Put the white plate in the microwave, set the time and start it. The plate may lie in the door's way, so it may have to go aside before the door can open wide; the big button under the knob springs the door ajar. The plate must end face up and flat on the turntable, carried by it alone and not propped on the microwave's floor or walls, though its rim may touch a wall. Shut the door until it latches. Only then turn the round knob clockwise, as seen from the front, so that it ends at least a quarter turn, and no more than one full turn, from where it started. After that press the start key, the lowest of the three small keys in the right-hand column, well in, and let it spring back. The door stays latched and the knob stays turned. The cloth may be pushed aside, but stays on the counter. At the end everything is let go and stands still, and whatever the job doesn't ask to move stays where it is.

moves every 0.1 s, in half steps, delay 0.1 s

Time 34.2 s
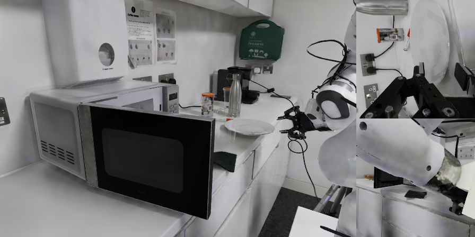C517 R608581493456535583517594470048e609474367

R463594549512498508494
R464580559506498504500
R468558567
R472534573
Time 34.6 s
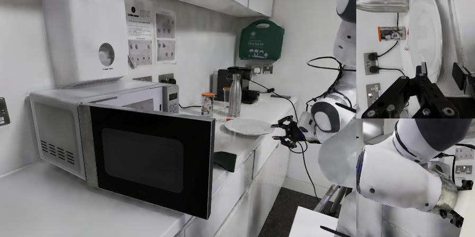C517 R603591496455529584514596474042e608476377

R470518573
R478510555
R485512538
R493514524
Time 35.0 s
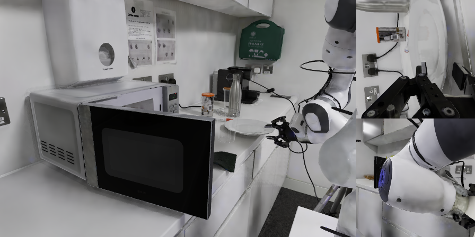C517 R599592504454528584514596476042e607478384

R498514518
R498512516498500498460
R496512514498500498460
R496512512498500498461
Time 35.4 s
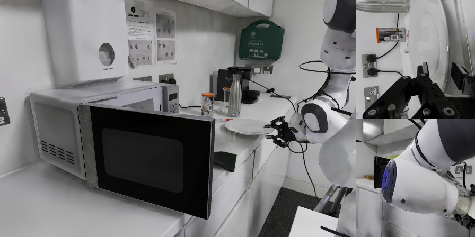C517 R599593505454528584514596476028e607479386

R498510510498500498472
R500504508498500500482
R502496506500500500492
R504492502500500500495
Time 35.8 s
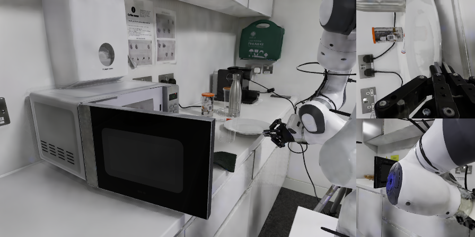C517 R599595506454530584515596474005e606480387

R504492500500500502495
R504492498500500502495
R502494498
R502494498
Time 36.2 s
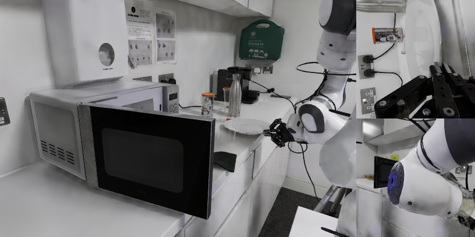C517 R599595506455530584515595474005e606480387

R500494496
R500494496
R502466498
R504440500502498502495
R512404506504494502495
R516376510506492502495
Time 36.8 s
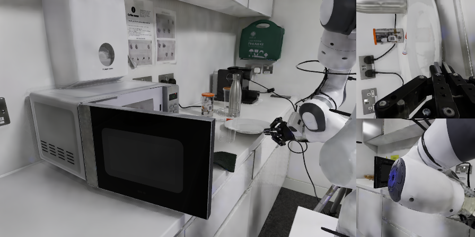C517 R600592507454531583515595473005e607479385

R518352514508488504495
R518338516510486504495
R518332512508482504495
R516332508506482504495
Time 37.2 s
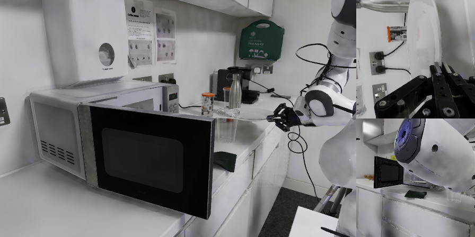C517 R603573510448529580516596476005e608476376

R514346506506482504495
R508358504506484504495
R502402500506488504495
R494438498504492504495
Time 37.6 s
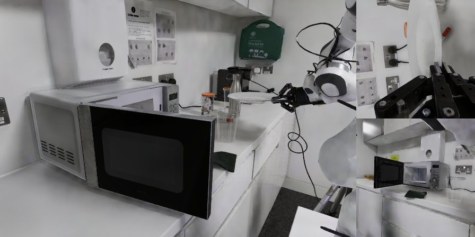C517 R606556511443529577518596477005e609475369

R490468496504494504495
R490482496504494504495
R490482496504494504495
R490482496504494506495
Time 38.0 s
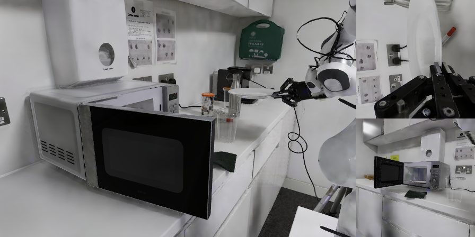C517 R606552511442529576518596478005e609474367

R492484496504496504495
R496486498
R498490500
R496492500
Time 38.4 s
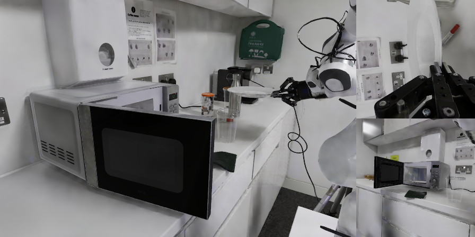C517 R605551511440527575517596479005e609474367

R496494500
R498496500
hold
hold
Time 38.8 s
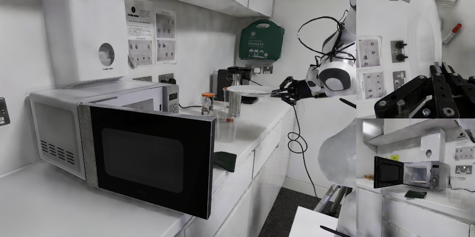C517 R605550511440526575517597480005e609474366

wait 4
R481502473498490500495
R461500449498480500495
R431498406498464502495
R409496373500454502495
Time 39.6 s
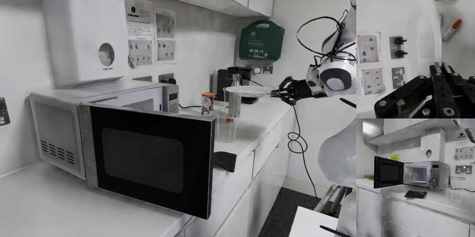C517 R601550507434527570519596481005e609474364

R394494347500446502495
R386492335500444502495
R383492333500444504495
R380494335500444504495
